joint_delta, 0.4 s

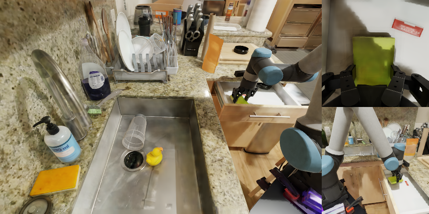R joints -218 -65 127 -152 -90 -13, 448 -180 55, 0 -1 -100, -42 -91 1, 56. Camera 127 604 638, 61 -42 -67, -55 -83 1

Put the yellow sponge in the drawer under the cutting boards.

R501477496527500504522
